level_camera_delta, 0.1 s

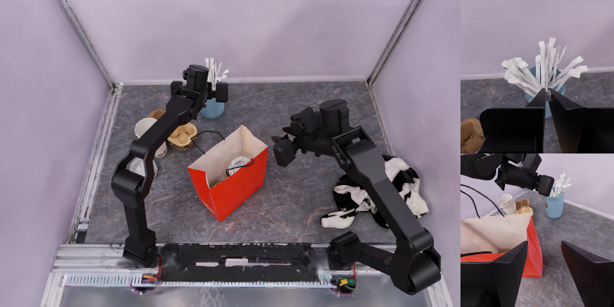R 115 666 428, -64 54 54, 71 15 69, 45. L -122 751 689, 5 53 85, 100 1 -7, 3. Camera 971, -3 87 49, 100 4 0

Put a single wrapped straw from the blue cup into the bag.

R501496498500500500501 L500500500500500500499
